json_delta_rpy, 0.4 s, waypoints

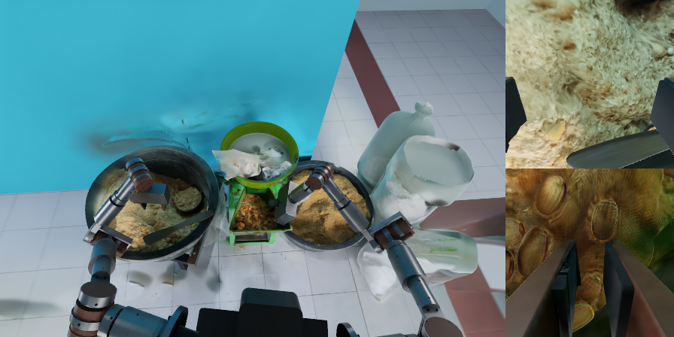R 482 -25 616, 0 43 -90, 99 -10 -5, 14. L 461 452 622, 0 1 -100, 2 -100 -1, 72. Camera -90 40 1741, 57 3 -82, 9 -100 3

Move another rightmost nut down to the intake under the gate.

{"right": {"position": {"x": -1.3, "y": 1.8, "z": 18.8}, "rotation": {"roll": 0.5, "pitch": -0.4, "yaw": -3.6}, "grip": 0.00}, "left": {"position": {"x": 0.0, "y": 0.0, "z": -0.1}}}
